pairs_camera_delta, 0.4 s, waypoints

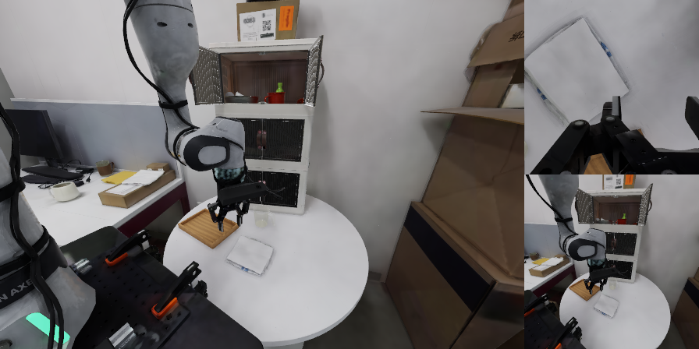R -106 171 599, -3 93 36, -85 16 -50, 57. Camera 602, 0 -92 -39

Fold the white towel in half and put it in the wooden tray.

position x=+25 y=+103 z=+58 rotation rx=+1.5 ry=-22.3 rz=-10.4 grip=-9
